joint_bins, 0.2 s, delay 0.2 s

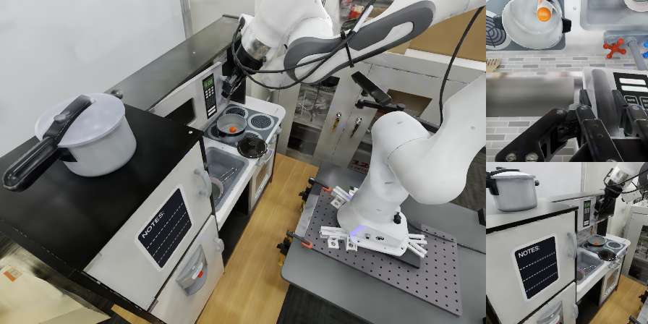R joints 32 -32 -34 -146 -31 147 18, 515 -22 282, 51 0 -86, 0 100 1, 28. Camera 181 531 691, 30 -59 -75, -89 -46 0

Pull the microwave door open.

129 128 127 128 129 129 128 46
